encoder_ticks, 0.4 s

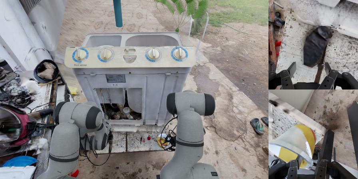R joints -3 41 -20 -142 74 126 -36, 293 -311 59, -2 66 -75, -87 -39 -31, 45. L joints -17 42 0 -147 -13 194 -17, 389 195 30, 10 2 -99, 19 -98 0, 76. Camera -99 -43 1236, 67 -4 -74, -8 -100 -2
2015,2512,1818,432,2896,3482,1636,45,1849,2524,2051,371,1905,4253,1853,76

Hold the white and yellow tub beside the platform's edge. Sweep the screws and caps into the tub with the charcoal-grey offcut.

2016,2511,1817,431,2895,3485,1637,45,1849,2555,2049,392,1905,4263,1850,77
